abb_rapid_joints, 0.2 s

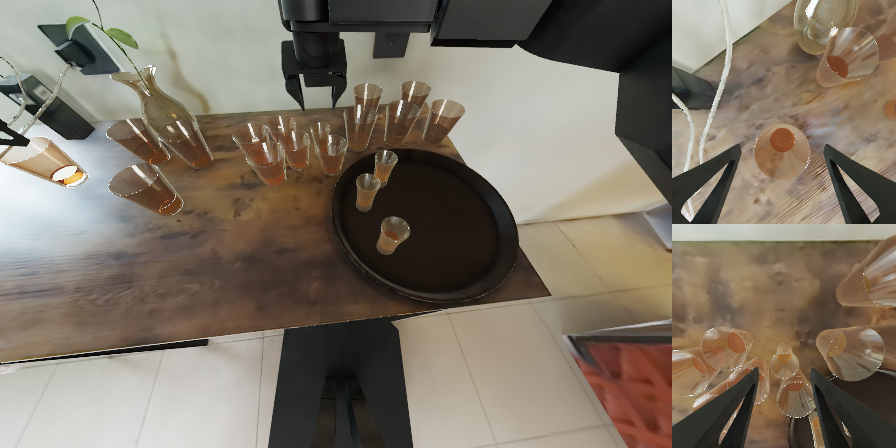R joints -97 -1 94 -78 -105 -72 67, 623 73 119, 27 3 -96, 11 -99 0, 57. L joints 85 -78 -79 45 92 -62 -73, 519 632 120, 37 -21 -90, -49 -87 0, 96. Torso joints 12. Base. Camera 216 26 327, 50 1 -86, 2 -100 0
T_ROB_R: MoveAbsJ [-97.4,-1.2,94.0,-78.0,-105.5,-72.5,66.8], vmax, fine, tool0;
T_ROB_R: g_MoveTo 57.5;
T_ROB_L: MoveAbsJ [85.3,-77.9,-79.2,45.3,92.0,-61.7,-72.5], vmax, fine, tool0;
T_ROB_L: g_MoveTo 96.1;
Set_torso [12.5];
Set_base [0.0,0.0,0.0];

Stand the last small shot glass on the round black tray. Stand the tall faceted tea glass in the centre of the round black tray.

T_ROB_R: MoveAbsJ [-96.8,-1.2,94.0,-78.0,-105.5,-72.5,65.5], vmax, fine, tool0;
T_ROB_L: MoveAbsJ [83.5,-77.9,-79.5,45.3,89.6,-61.7,-68.5], vmax, fine, tool0;
T_ROB_L: g_MoveTo 97.7;
